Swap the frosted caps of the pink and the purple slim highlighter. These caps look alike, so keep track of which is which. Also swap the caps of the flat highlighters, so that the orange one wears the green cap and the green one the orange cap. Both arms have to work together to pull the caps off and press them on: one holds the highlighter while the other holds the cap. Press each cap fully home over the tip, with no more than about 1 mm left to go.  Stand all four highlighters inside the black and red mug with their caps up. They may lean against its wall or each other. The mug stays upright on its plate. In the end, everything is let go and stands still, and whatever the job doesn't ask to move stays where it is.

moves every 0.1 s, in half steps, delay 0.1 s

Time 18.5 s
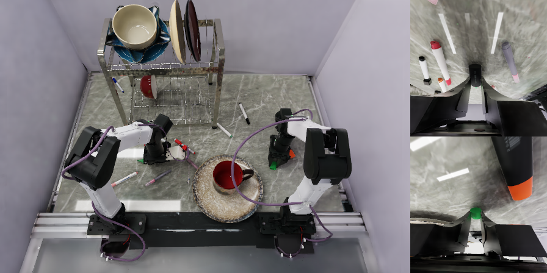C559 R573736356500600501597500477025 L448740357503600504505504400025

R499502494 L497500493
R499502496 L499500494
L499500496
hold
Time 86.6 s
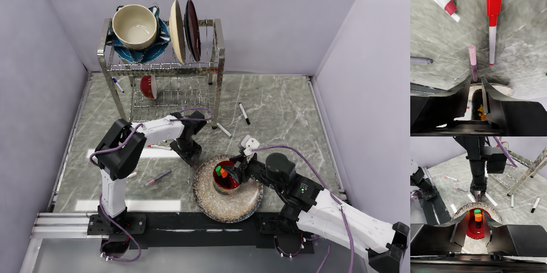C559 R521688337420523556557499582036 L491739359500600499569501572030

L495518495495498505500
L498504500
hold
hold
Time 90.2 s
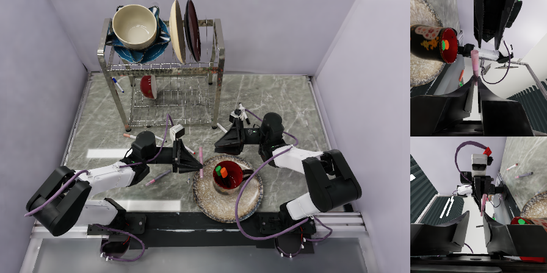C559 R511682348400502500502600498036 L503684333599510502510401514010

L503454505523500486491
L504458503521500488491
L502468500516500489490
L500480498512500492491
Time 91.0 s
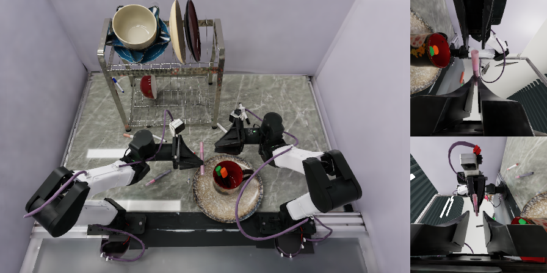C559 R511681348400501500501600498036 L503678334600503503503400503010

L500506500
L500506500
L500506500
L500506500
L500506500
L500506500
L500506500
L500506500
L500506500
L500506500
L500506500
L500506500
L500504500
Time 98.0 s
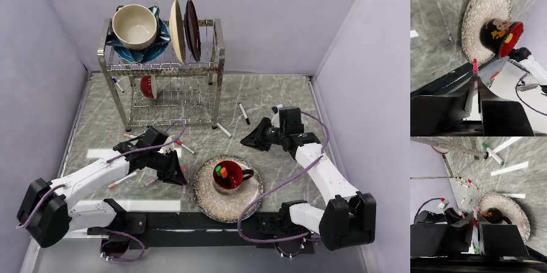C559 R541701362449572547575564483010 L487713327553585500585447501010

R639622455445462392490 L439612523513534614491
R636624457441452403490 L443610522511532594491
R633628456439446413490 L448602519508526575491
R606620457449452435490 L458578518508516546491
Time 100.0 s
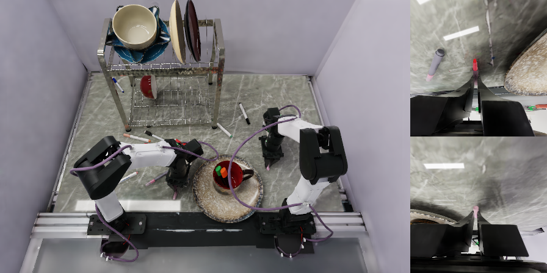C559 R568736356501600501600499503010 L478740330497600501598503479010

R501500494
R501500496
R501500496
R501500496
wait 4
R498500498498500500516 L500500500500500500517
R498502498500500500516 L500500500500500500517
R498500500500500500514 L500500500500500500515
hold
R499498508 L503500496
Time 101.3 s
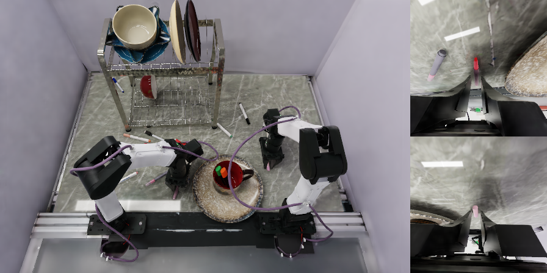C559 R568736355501600499600499503025 L477740330496600502598504479026

R499498508 L503500496
R499498508 L503500496
R497470507 L503486496
R497442507 L503470496
R499416508 L488444512498518500500
R497394516507500503500 L473416525498534498500
R497414514507500503500 L457422543499564496500
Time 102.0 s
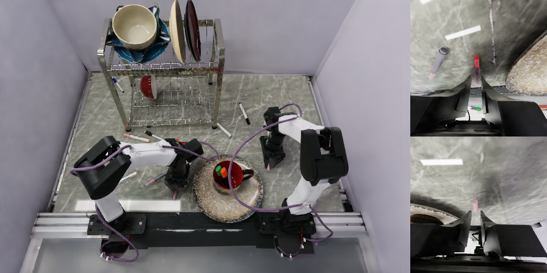C559 R568729355501600499600499503025 L476738331495600500597505475026

R497446504 L439436554499588496500
R499474496 L429464552496602499500
R498484500 L428482549496608501500
R497484506 L440488546498592500500
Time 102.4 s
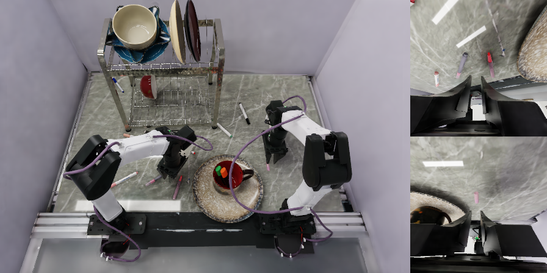C559 R568724355501600499600499503025 L466732339495600502582505442026

R496484509 L454492540498576498500
R496486511 L473492525499552496500
R496488511 L485492513499534496500
R497492507 L495492505499520496500
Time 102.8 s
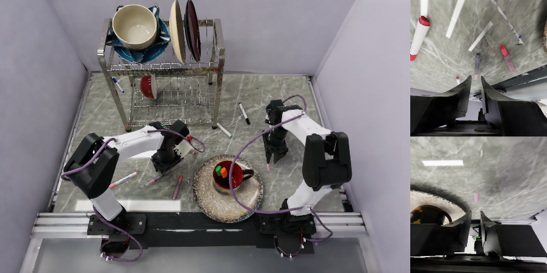C559 R568723356501600499600499503025 L460732343495600502563504423026

R499494504 L500492502499512496500
R500496502 L500492500499508496500
L500492500
L500492498
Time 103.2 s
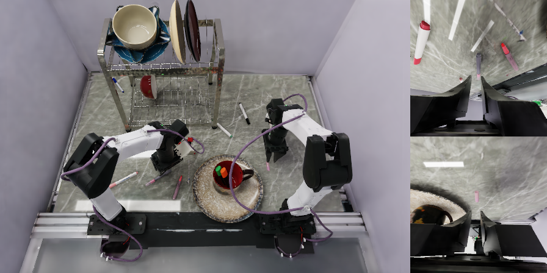C559 R568722356501600500600499503025 L460732343496600502559504419026

L502492498
L502492498
L502494500
L502496500
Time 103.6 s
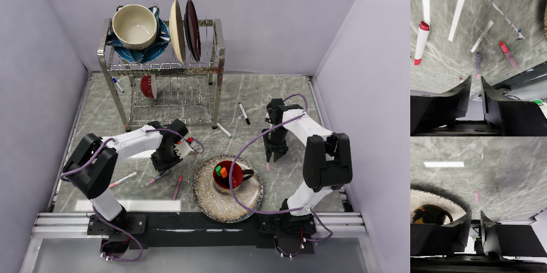C559 R568722356500600500600500503025 L460731343497600501558503419026

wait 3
L504514501
L504528499502498500500
L505538497
L503544494502496502500
L503544496
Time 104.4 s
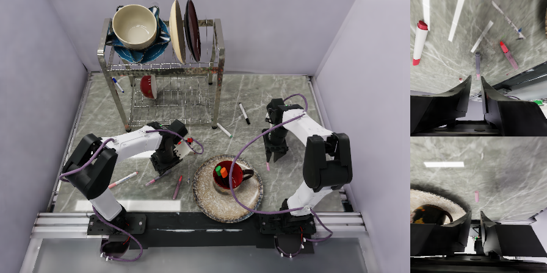C559 R568722356500600500600500503025 L460733343497600501558503419026

L504542499
L502544498
L501546496
L499540494
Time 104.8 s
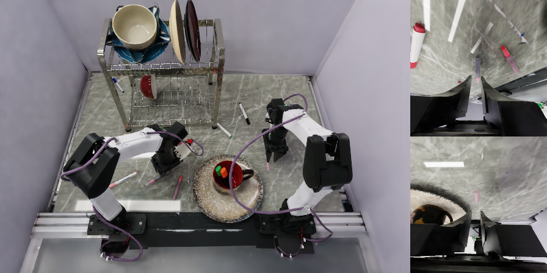C559 R568722356500600500600500503025 L460736343498600502559503420026

L499538494
L501536496
L501532496
L499530494
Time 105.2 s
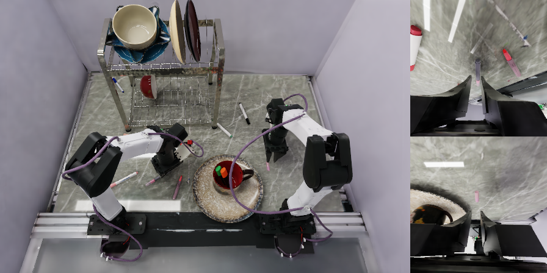C559 R568722356500600500600500503025 L461738343498600503560503420026

L498526491
L498524491
L496524491
L498524491
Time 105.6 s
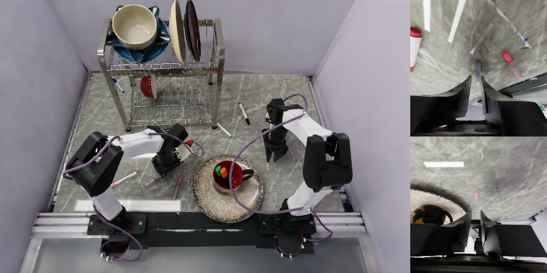C559 R568722356500600500600500503025 L461738343498600503560503420026

L498522491
L499514496
L500504500
hold
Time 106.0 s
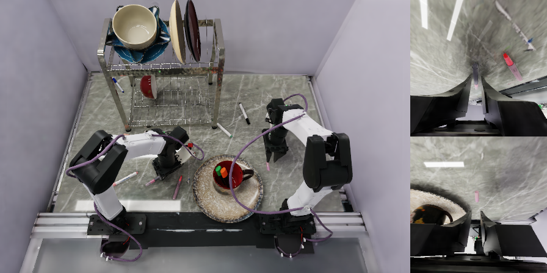C559 R568722356500600500600500503025 L460741342497600501560503420026

hold
L500500502500500498474
L500500502500500498474
L499500504502500500484
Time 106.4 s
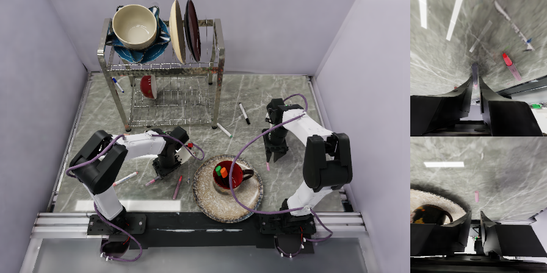C559 R568722356500600500600500503025 L461741341497600500561502420010

L499500506502502500490
L497500506502500500490
L499500506502500500490
R490488500503504505510 L499482506
R482476501508508510510 L499466504
R459446500523522529508 L510424502511518484490
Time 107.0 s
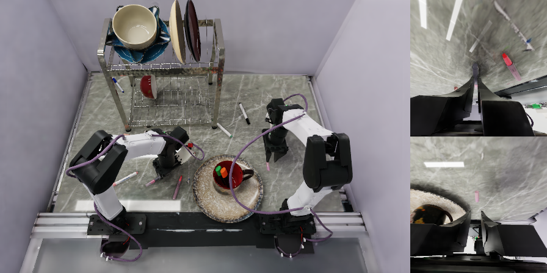C559 R567721356499600502600501503034 L461741341497600500561502420010

R439420501534534545500 L522384504521534465490
R425406498538542566500 L535360498535554446490
R418410493536542580500 L544362492541568434490
R414424494529536595500 L547392478544580437490
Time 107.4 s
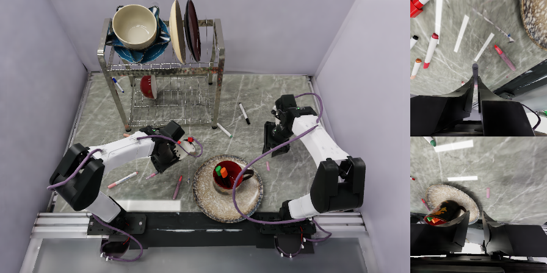C559 R560706356478594526596525490035 L464723344518597518548507412010

R409428499525528603500 L548418472546584442490
R401424506520514610500 L559428481554588443490
R397416509519502614500 L567422490562588441490
R386414509514484617500 L574416496572586440490
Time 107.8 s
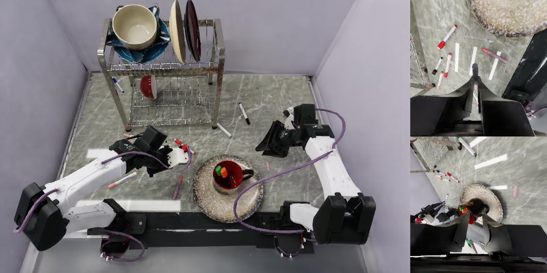C559 R550697355444572542573567483035 L469714340549583526516521404010

R379412505511470616500 L574412498580584442490
R365416501507452611500 L574408498586582443490
R356418497507438605500 L574402498592580444490
R345428489506426589500 L574398496596576445490
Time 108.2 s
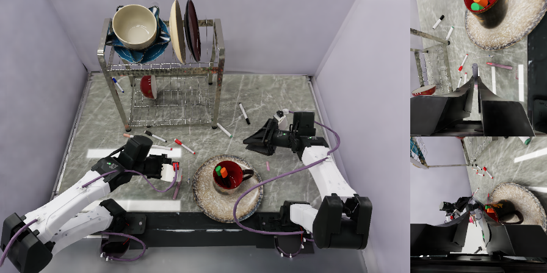C559 R534689356414535536534594489035 L476706339576558529493552415010

R340434486506422576500 L575392492602574446490
R355444481507430560500 L580386489606570445490
R369456473507436548500 L584380487610566444490
R402466469507450536500 L594380487612560444490
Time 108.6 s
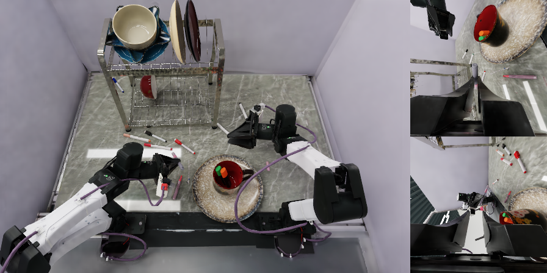C559 R519685359402513516512599493035 L485698339593529522487584447010

R437470470510464524500 L605378485614556446490
R471468480513480517500 L599394484590542456490
R492470488514490511500 L582404485568528464490
R495480493511494508500 L547408487548516471490
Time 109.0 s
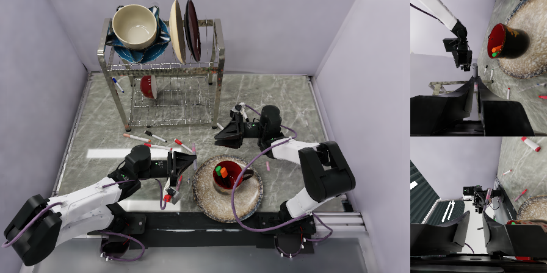C559 R512683356400504503503600495035 L500693339599510507492598480010

R495488495507494505500 L524416492537508475490
R495492495506494503500 L510436500526504482490
R495496495504496503500 L508452500519502487490
R494500497 L508460500514502490490
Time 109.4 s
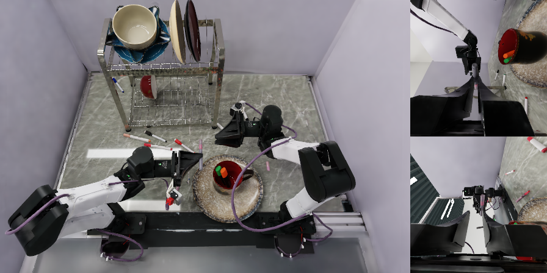C559 R512681355400502502502600497035 L502687338600502505498600492010

R494500499 L508464500512502492490
L506468499509502494490
L504476501507502495490
L502488498
